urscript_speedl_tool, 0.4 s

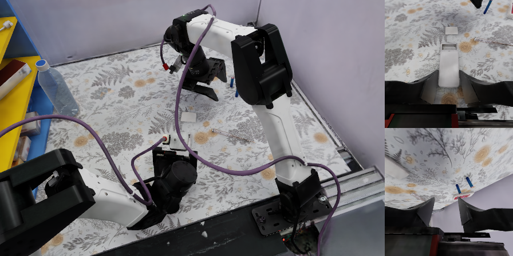R 77 629 591, 30 95 14, 42 -26 87, 66. L -42 679 367, 10 36 93, 99 0 -10, 54. Camera 702, 0 82 57, 100 0 0

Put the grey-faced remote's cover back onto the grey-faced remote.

speedl(in_tool([0.028, -0.041, -0.003, 0.12, 0.10, 0.69]), a=5) # right
rq_move(54) # right
speedl(in_tool([0.000, 0.000, 0.000, 0.00, 0.00, 0.00]), a=5) # left
rq_move(135) # left
